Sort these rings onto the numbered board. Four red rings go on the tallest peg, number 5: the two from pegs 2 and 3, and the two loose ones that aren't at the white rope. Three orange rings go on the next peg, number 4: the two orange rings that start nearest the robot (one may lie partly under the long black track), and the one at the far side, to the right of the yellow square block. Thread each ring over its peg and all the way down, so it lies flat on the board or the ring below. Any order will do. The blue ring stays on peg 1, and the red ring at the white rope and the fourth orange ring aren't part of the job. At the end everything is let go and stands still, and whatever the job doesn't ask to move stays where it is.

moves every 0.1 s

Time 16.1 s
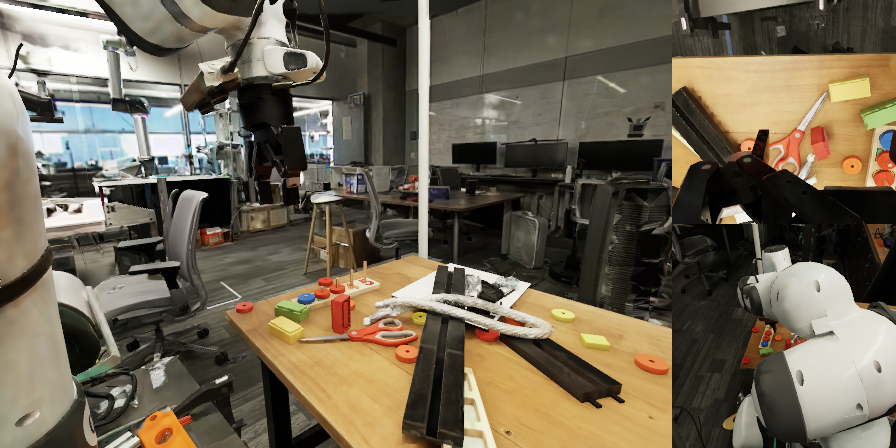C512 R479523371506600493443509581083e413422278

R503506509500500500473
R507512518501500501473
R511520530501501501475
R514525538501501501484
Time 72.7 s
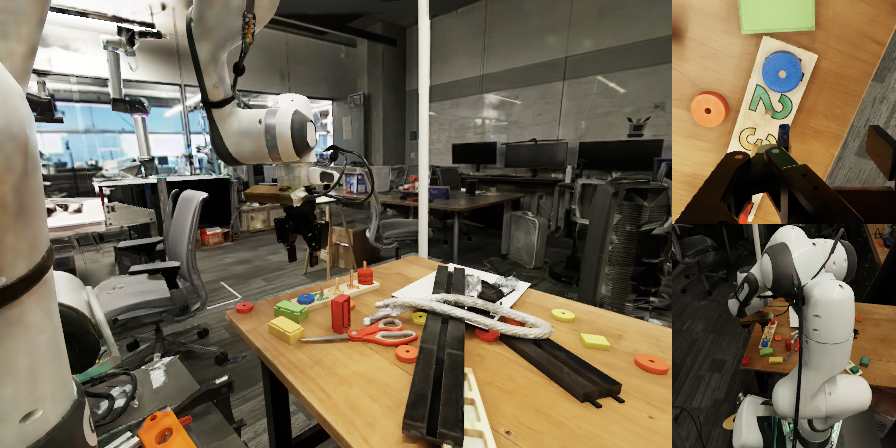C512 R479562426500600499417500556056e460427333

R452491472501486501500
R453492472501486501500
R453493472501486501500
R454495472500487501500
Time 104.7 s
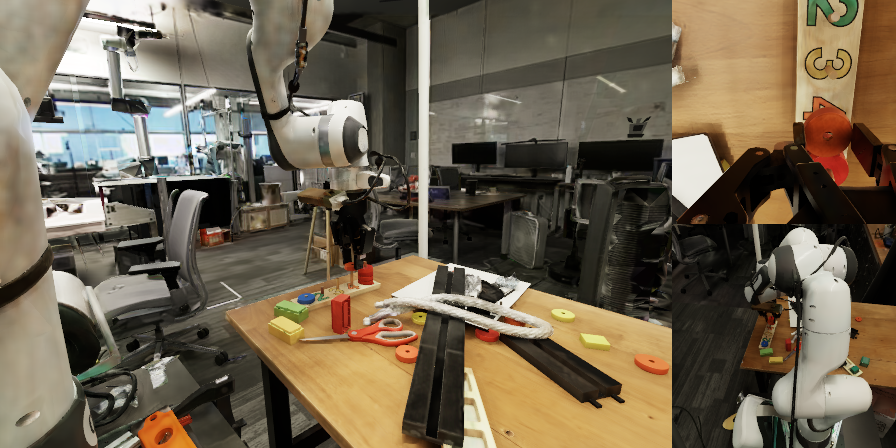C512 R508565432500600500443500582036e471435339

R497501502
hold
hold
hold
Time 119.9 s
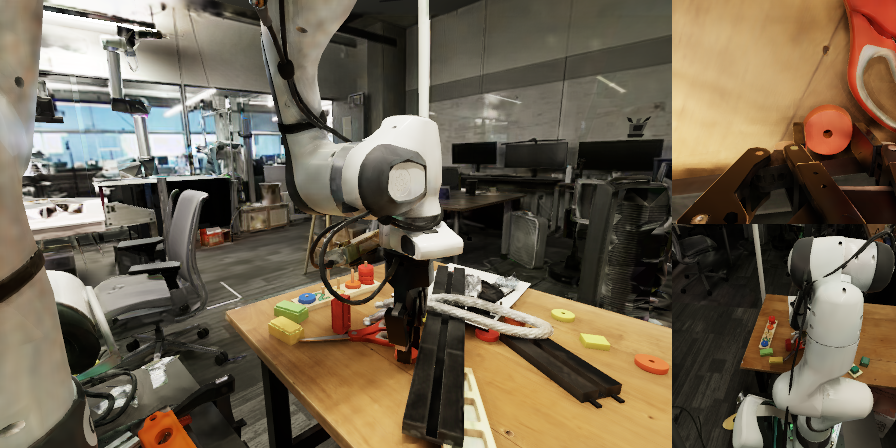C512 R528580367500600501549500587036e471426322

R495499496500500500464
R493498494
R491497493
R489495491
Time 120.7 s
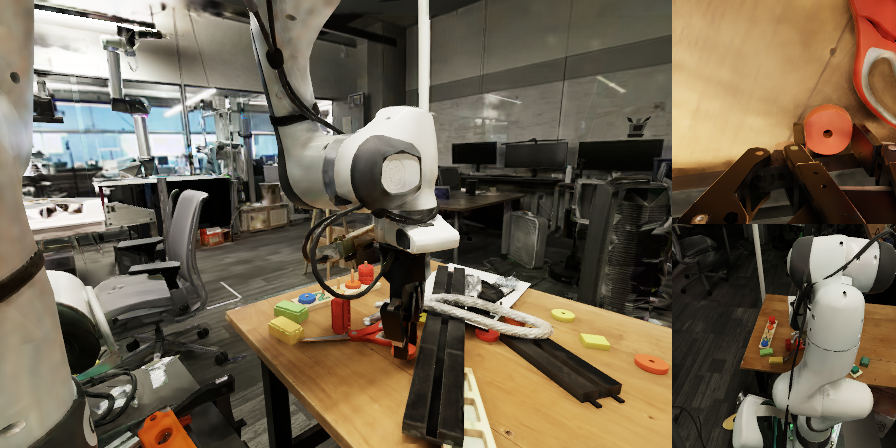C512 R526576366501600501549499587036e467424319

R490441511499488501490
R486444525499480501490
R483460537500476502490
R483475544499475502490
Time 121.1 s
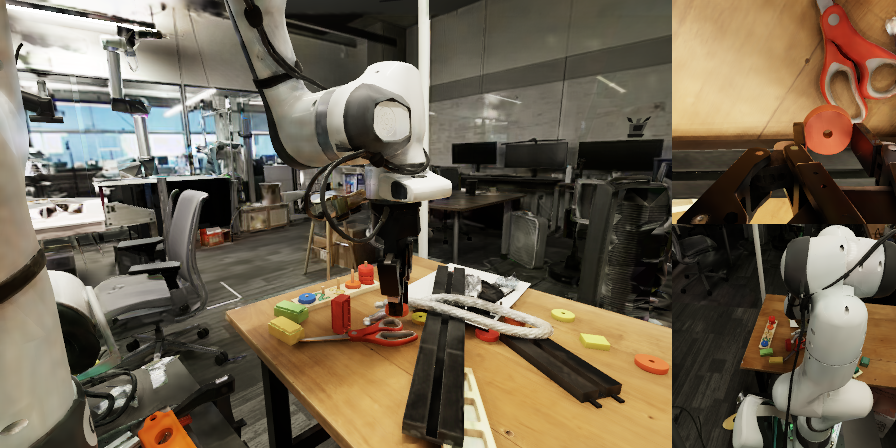C512 R524562374502600501534498594036e458420313

R486487538499479503490
R488494539499479503490
R490497541499478503490
R493499538498480503490
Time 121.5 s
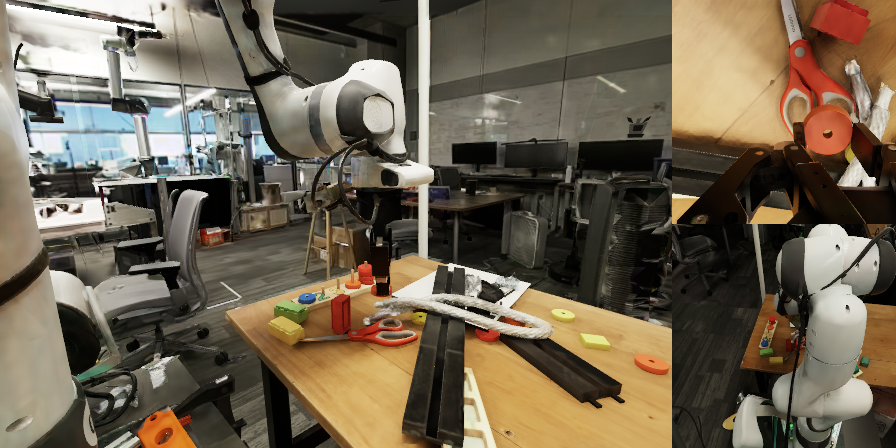C512 R519559385503600502515498599036e458420316

R493500541498480503490
R493500544498478503490
R494500540498480503490
R493500542498479503490
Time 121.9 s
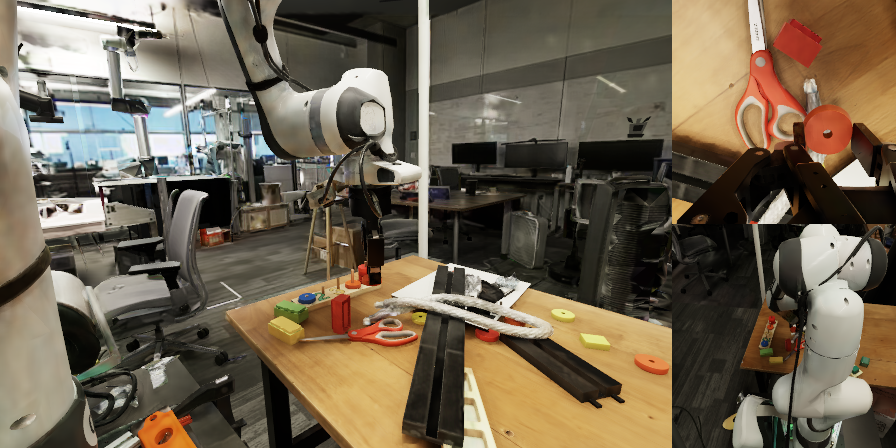C512 R516559397502600502497498600036e460422321

R493500544498478502490
R494500540498480502490
R493500543497479502490
R493500545497478503490
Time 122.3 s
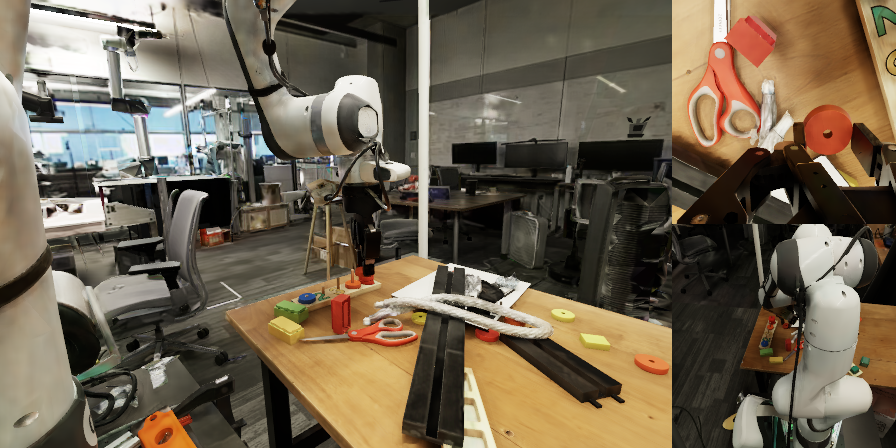C512 R514559409502600502478498598036e462424326

R494500541497480503490
R494501543498480503490
R494501542498480502490
R494501540498480502490
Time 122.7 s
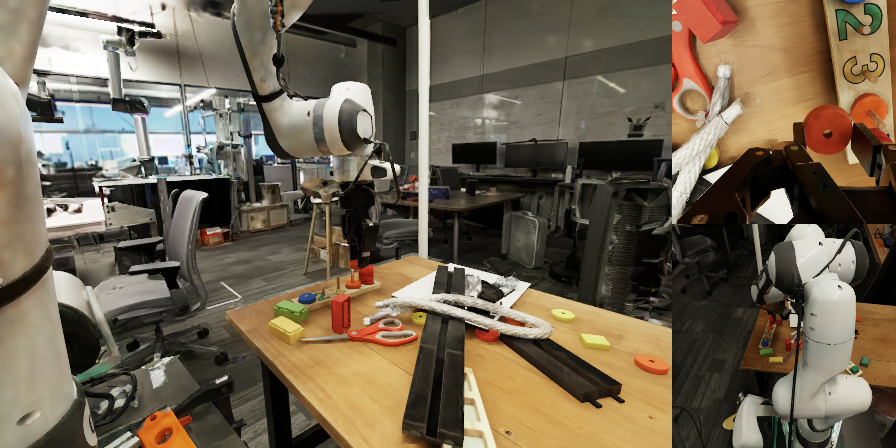C512 R511559420502600502461499592036e465428331

R494503535498482502490
R495505530498484502490
R497506524498487502490
R498505520497489502490
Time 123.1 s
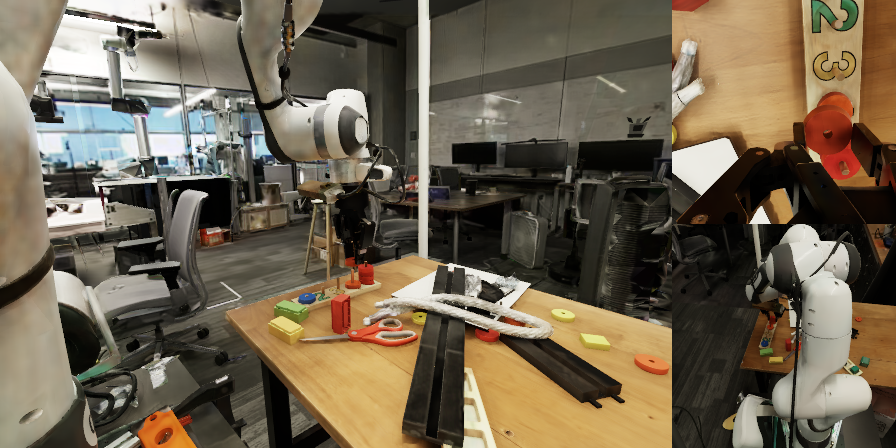C512 R509561428502600502449499586036e467431336

R499503515497491503490
R499503512498493503490
R499504509498495502490
R499506507498496502490
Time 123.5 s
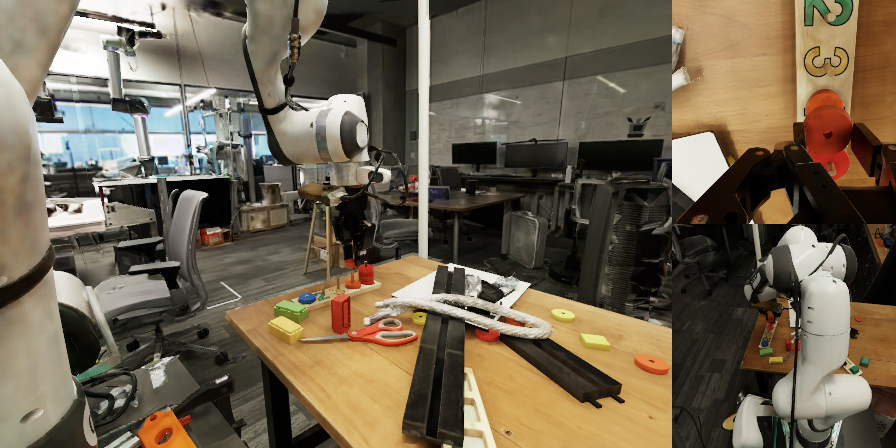C512 R509563431501600502446499584036e469433338

R499506506498496502490
R499505505499497502490
R500503505499497502490
R500502504499497502490
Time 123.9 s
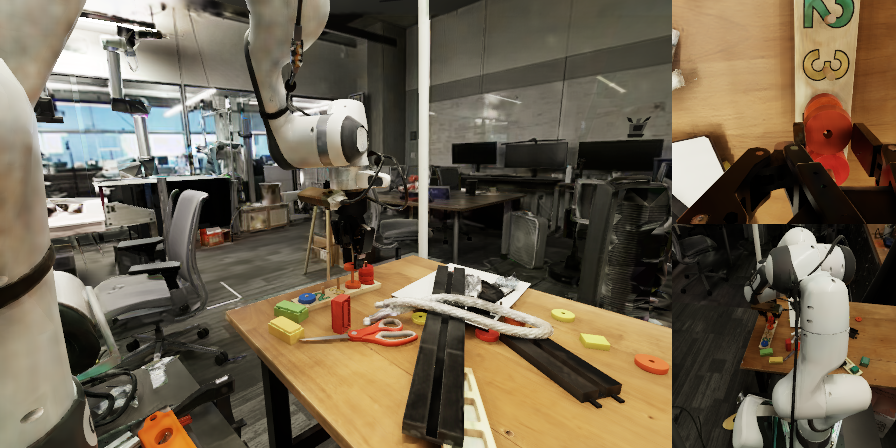C512 R509565432501600501445500584036e469434340

R501501504499497501490
R501500504499497501490
R501499504499497501490
R501498505500497501490
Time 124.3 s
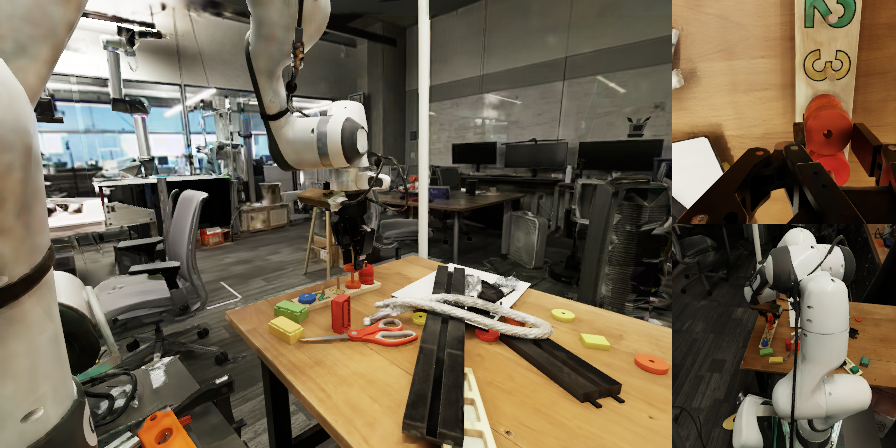C512 R509565432501600501445500583036e470435340

R501498504
R500498504
R500499504
R499500502
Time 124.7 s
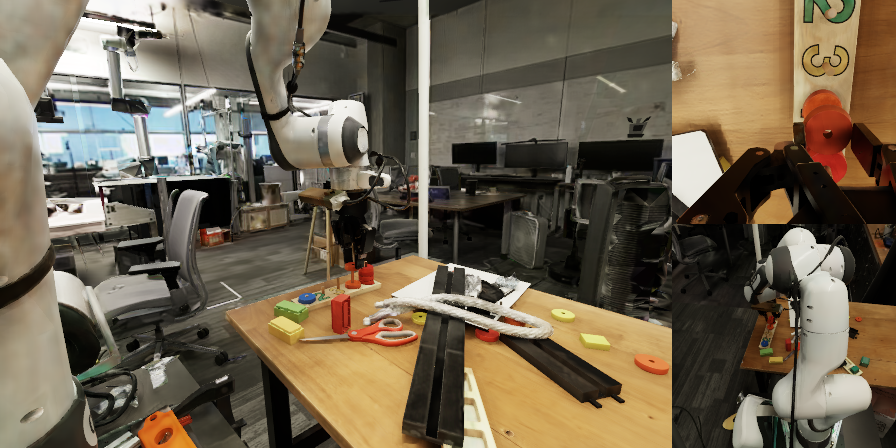C512 R509565433501600501443500582036e470435340

R499500501
hold
hold
hold
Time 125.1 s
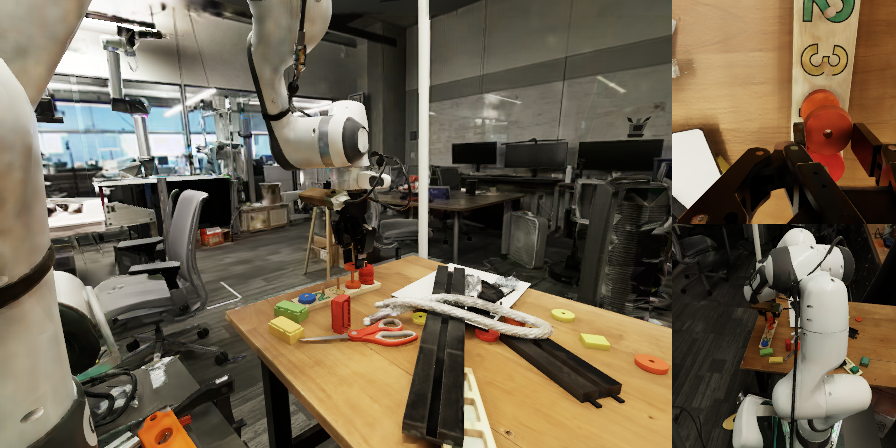C512 R509565433501600500442500582036e470435340

hold
hold
hold
R499501500
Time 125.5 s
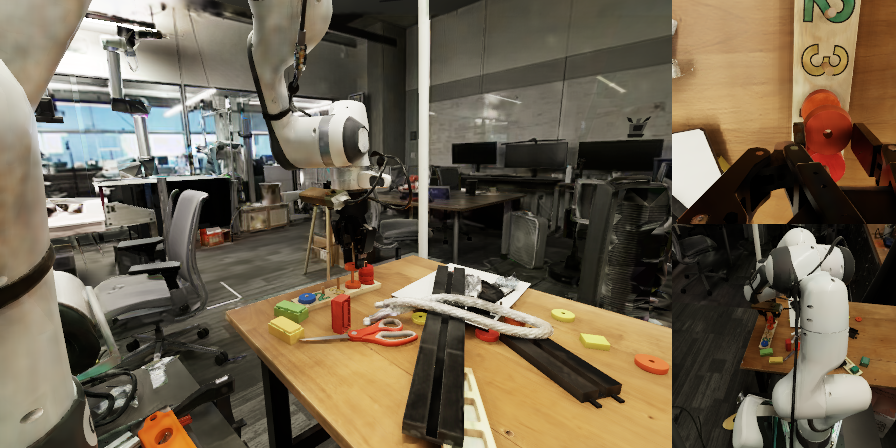C512 R509565433500600500442500582036e470435340

R499502501
R499503502
R500503502
R500503502
R500502502
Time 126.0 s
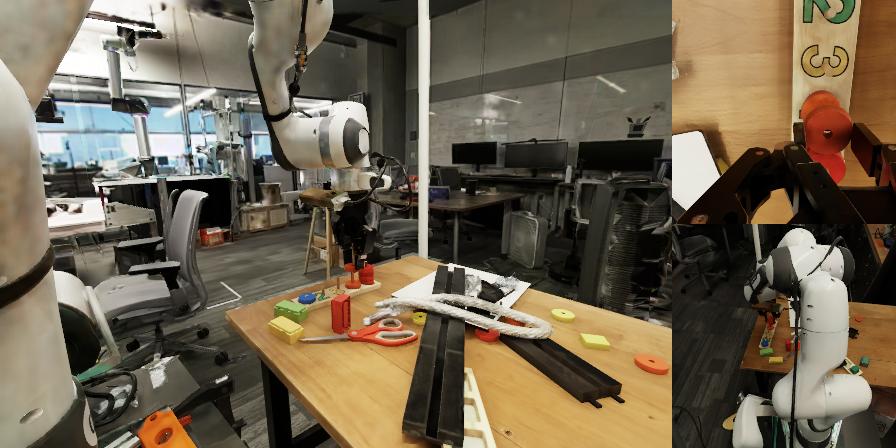C512 R509566433500600500443500582036e471436341

R500501502
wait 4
R500501501
R500502501
R500502501
R500503501
R500504501
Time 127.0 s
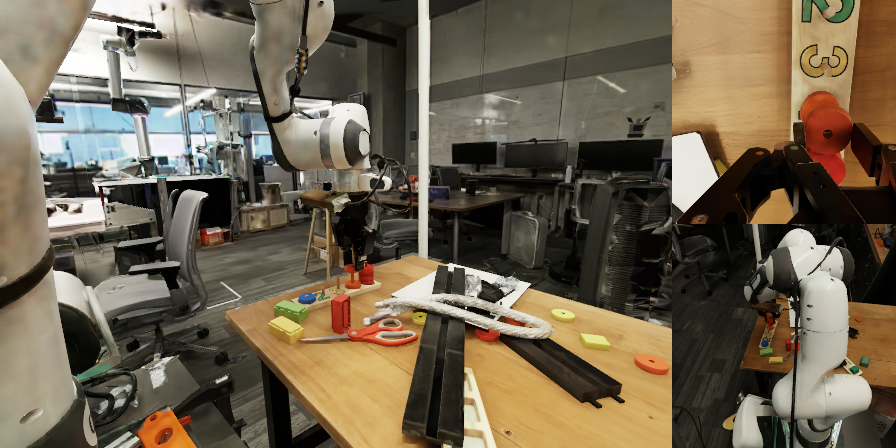C512 R509567433499600500443500582036e471436341

R500506502
R500508502
R501509502
R501509502
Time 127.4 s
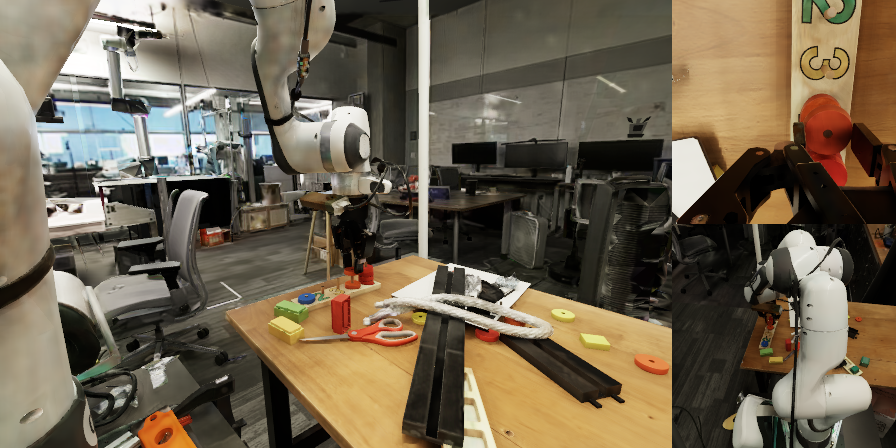C512 R509568433499600499443500582036e472437342

R501510502
R501510502
R502510502
R502510502
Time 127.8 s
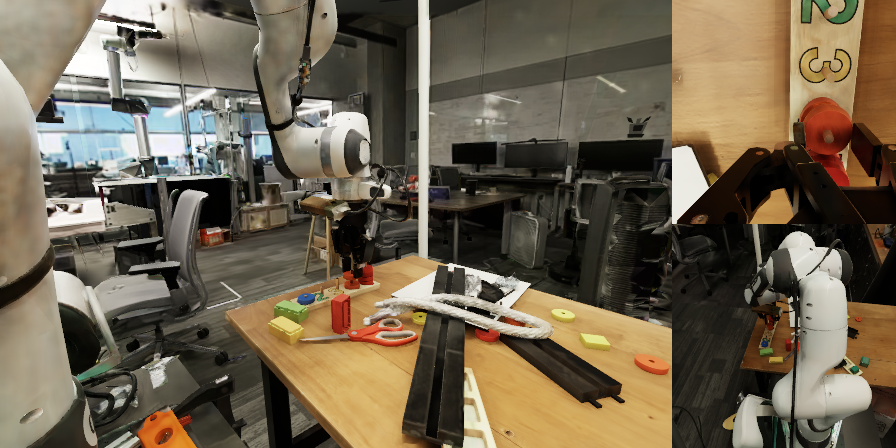C512 R508571433498600499443499582036e472438343

R503510502
R503509502
R504508502
R504506501
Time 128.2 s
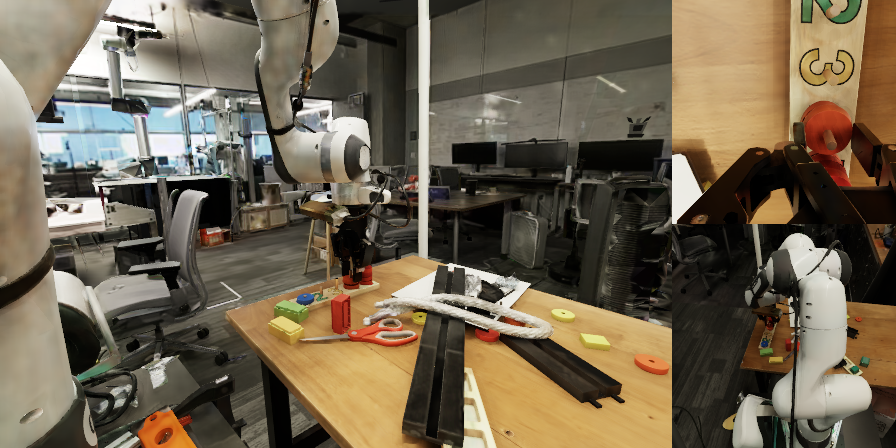C512 R508573433497600500443499582036e473439344

R505504501
R505503501
R505502501
R504502501
R504502501
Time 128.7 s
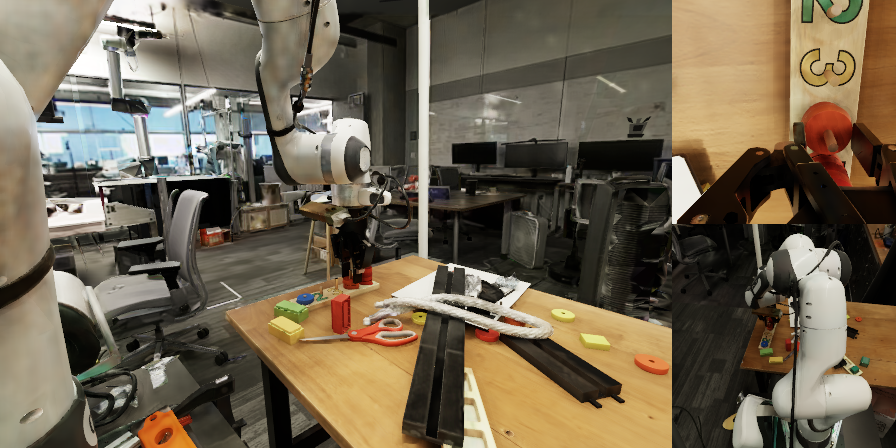C512 R508574433497600500443499582036e473439344

R504502501
R504502501
R502502500
R501501499
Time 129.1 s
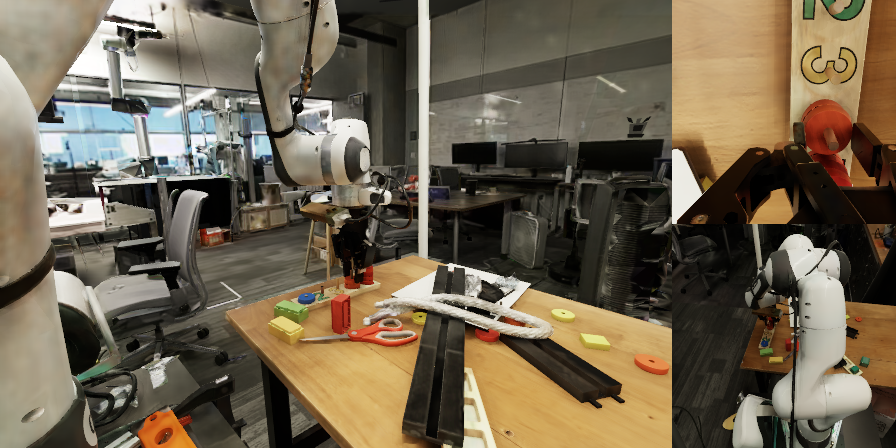C512 R509574434499600501442499582036e473440344

R500501498
R500501498
R500501498
R500501498
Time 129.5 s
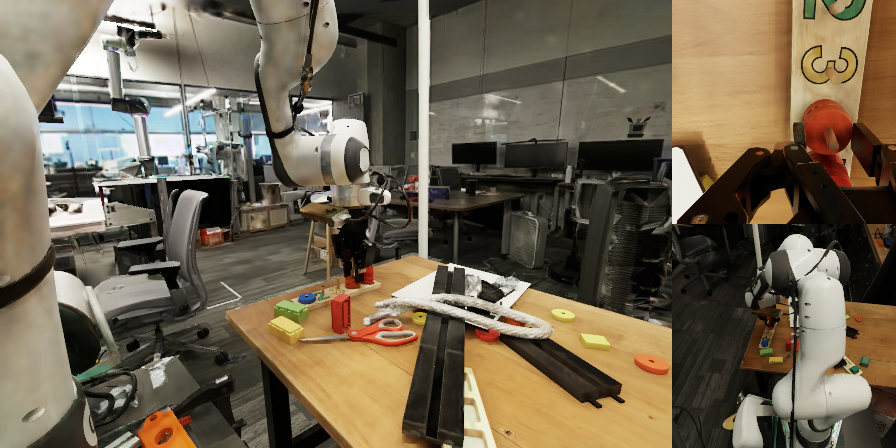C512 R509574434500600501442499582036e473440344

R499501498
R499501498
R499501498
R499501498499500501520
